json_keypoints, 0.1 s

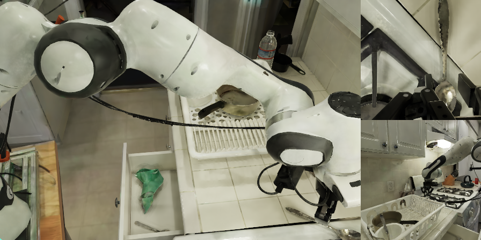R 745 -280 65, 18 -10 -98, 82 57 9, 31. Camera 298 -494 706, 25 69 -68, 94 -34 0
{"arm": {"points": [723.9, -267.8, 182.6, 724.3, -294.5, 62.9, 765.9, -265.6, 67.4]}}

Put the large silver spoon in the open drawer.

{"arm": {"points": [730.8, -263.3, 175.1, 729.0, -289.1, 55.2, 768.8, -257.9, 58.6]}}
